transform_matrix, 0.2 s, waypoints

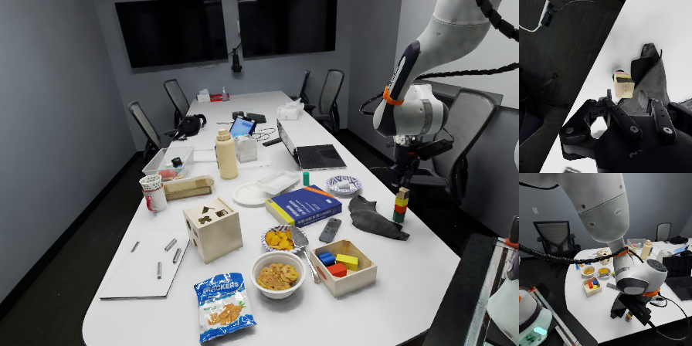R 360 -369 130, 0 1 -100, 26 97 0, 53. Camera 91 546 618, 66 -62 -42, -71 -70 -9
matrix: -0.967 0.257 -0.005 0.360 0.257 0.967 0.006 -0.369 0.006 0.005 -1.000 0.130; gripper: 0.053

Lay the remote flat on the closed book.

matrix: -0.949 0.316 -0.001 0.361 0.316 0.949 0.002 -0.365 0.001 0.001 -1.000 0.160; gripper: 0.052
